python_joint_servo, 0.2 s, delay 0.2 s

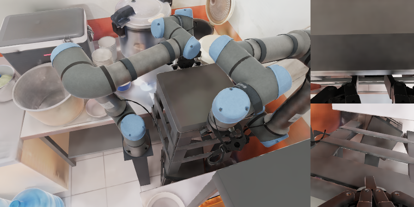R joints 196 -99 85 -61 -101 -86, -173 7 408, 25 -19 -95, -18 95 -24, 0. L joints 23 -107 107 -79 -117 -248, 138 12 327, -49 -1 -87, -4 100 1, 40. Camera -468 275 1067, 56 -10 -82, -19 -98 -1
right.servo_j([3.415, -1.721, 1.481, -1.068, -1.754, -1.497])
right.gripper.move(0.000)
left.servo_j([0.396, -1.859, 1.862, -1.379, -2.041, -4.323])
left.gripper.move(0.040)

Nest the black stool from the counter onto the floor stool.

right.servo_j([3.401, -1.745, 1.569, -1.151, -1.742, -1.501])
left.servo_j([0.386, -1.860, 1.933, -1.443, -2.054, -4.323])
